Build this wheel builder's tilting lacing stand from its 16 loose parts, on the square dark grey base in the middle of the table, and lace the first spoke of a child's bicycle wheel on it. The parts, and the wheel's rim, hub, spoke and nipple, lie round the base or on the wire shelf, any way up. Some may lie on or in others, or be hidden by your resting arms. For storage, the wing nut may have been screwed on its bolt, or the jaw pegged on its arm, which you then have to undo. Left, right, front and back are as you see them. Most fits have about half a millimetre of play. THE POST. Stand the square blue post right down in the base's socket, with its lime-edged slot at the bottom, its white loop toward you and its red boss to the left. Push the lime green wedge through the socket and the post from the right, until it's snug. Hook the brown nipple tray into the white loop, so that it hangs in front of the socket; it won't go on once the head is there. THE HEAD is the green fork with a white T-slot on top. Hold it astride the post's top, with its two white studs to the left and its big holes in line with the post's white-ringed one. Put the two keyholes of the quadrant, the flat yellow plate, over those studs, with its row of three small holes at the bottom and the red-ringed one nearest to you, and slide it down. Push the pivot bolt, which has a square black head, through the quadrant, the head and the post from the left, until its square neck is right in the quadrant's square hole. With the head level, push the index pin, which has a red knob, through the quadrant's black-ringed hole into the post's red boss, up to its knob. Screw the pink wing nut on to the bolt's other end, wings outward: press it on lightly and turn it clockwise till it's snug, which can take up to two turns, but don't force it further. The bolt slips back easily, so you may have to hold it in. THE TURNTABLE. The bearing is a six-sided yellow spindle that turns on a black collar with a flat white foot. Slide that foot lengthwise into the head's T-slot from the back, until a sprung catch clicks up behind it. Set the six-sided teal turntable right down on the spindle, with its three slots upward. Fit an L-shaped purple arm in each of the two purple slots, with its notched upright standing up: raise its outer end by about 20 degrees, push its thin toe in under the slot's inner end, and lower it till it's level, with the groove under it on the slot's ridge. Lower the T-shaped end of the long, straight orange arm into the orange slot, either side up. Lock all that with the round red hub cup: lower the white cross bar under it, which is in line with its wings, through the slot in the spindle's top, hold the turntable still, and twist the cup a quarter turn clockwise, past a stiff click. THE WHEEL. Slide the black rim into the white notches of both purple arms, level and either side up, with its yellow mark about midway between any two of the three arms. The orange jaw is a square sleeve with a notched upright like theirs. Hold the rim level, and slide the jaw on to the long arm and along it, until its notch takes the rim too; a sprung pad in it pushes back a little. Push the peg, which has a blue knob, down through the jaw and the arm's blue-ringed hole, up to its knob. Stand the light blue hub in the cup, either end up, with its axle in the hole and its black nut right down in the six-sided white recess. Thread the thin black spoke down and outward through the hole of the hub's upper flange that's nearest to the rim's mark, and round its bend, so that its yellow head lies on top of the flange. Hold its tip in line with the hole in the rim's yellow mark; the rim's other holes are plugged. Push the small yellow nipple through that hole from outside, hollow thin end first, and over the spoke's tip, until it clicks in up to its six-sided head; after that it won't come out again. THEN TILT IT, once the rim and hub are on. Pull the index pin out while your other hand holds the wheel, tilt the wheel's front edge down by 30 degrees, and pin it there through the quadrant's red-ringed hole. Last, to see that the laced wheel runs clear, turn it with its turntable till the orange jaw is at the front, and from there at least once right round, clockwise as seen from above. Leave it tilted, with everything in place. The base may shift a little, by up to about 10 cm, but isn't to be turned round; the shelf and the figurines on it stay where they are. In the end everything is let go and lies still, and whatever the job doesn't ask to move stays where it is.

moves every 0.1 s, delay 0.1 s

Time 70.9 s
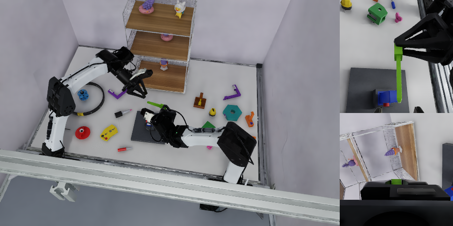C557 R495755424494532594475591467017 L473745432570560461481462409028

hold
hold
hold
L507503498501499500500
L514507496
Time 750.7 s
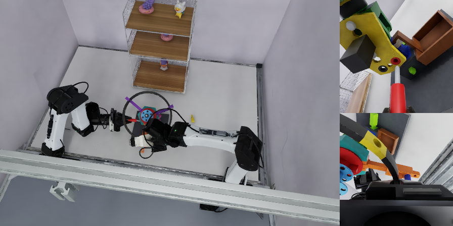C557 R477761384455581537515548413009 L454785424599515508492581441014

R498502504502504501493
R494501505502504503493 L501500500500500501490
R490500505503503505493
R487499505503503506493 L501501501500499502490
R486499506503503506493
R488500505503503506493 L502501500499499503490
R489501505503503505493 L503500499500500504490
R489501505503503505493 L503499499500500504490
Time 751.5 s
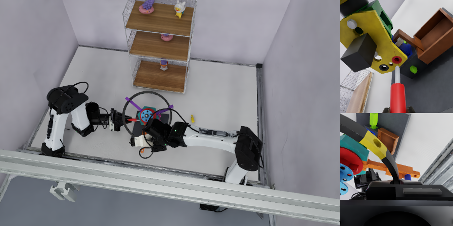C557 R477761384454581537515548413009 L454784425599514509493581442014

R489501505502503504493 L503503499498500505490
R489500505502503505493 L504511497495500507490
R489500505502503505493 L505515496493501508490
R490500505503503504493 L504517496493501509490
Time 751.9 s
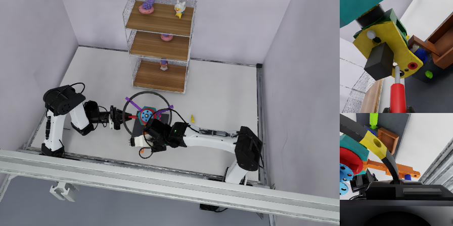C557 R477761384454581537513548413009 L455779425599511510496585447014

R490500505502502504493 L503518497492500509490
R491500505502501503493 L502520498492500509490
R493500505502500503493 L502521498492500509490
R494499503 L501522498492500509490
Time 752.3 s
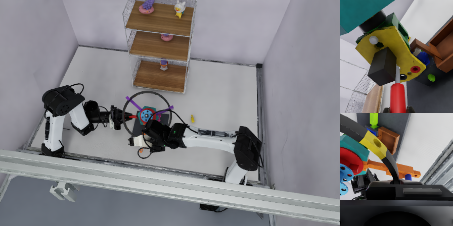C557 R476761385454579539511549413009 L455778425599511510496585448014

R495499502 L501522498491500509490
R495498501 L501521498491501508490
R495498501 L500519499492500507490
R495498501 L499517499493500507490
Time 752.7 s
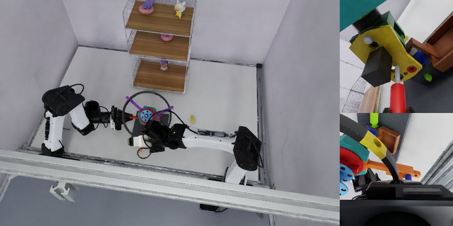C557 R475761385453579540510550414009 L456779425599513510494584447014

R495498501 L498516498493500506490
R495498500 L498513497494500505490
R496498500 L499509498496500503490
R496498500 L499506498497500502490
